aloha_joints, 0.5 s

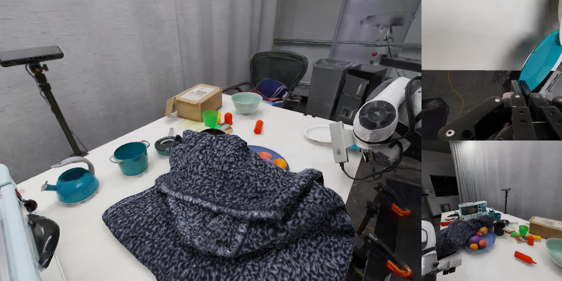R joints 1 7 -26 -159 -97 139 -137, 291 -264 45, -2 -73 -68, 45 -61 65, 5. Camera 297 569 500, 57 -62 -54, -75 -66 -4
[0.025, 0.116, -0.451, -2.780, -1.702, 2.431, -2.398, 0.06]

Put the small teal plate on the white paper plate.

[0.040, 0.020, -0.442, -2.797, -1.604, 2.374, -2.516, 0.00]
